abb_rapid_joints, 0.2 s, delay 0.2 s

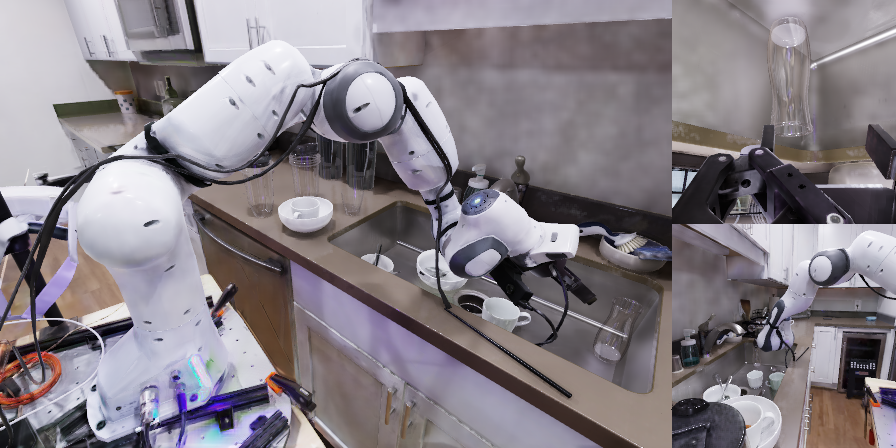R joints -12 56 -10 -95 22 201 -4, 737 -360 9, 62 -45 -64, 56 83 -3, 70. Camera -25 -493 480, 53 71 -47, 80 -60 -1
MoveAbsJ [-12.4,56.1,-10.4,-95.4,22.4,201.2,-4.0], vmax, fine, tool0;
g_MoveTo 69.6;

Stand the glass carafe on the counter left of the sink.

MoveAbsJ [-10.5,57.9,-13.8,-90.5,26.2,196.5,-2.2], vmax, fine, tool0;
g_MoveTo 70.1;
